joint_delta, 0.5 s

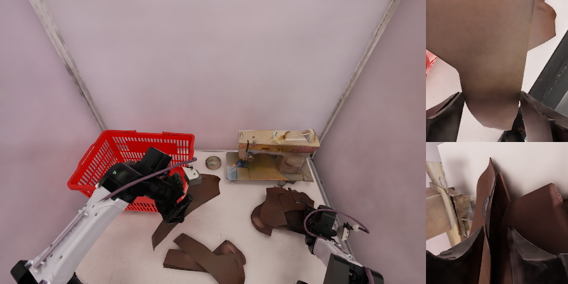R joints -26 76 22 19 7 83, 318 -444 57, 67 -46 -58, -59 15 -80, 25. L joints -36 90 106 -76 21 20, 232 76 279, 15 -57 -81, -89 -44 15, 61. Camera -68 -22 878, 71 -2 -71, -3 -100 0

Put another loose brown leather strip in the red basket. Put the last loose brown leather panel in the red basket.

R497540523531501491495 L690543635459597243485
